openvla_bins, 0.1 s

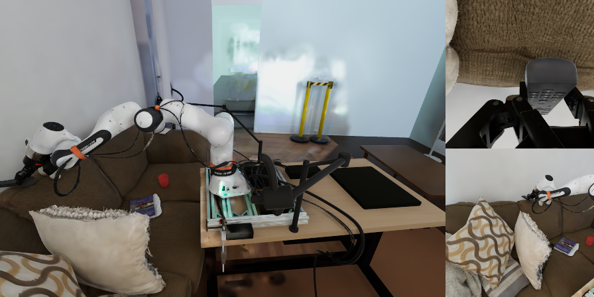R -940 147 1012, -64 71 28, 9 43 -90, 46. Camera 992, 0 -90 -43

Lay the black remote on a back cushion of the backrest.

128 131 129 128 128 128 15
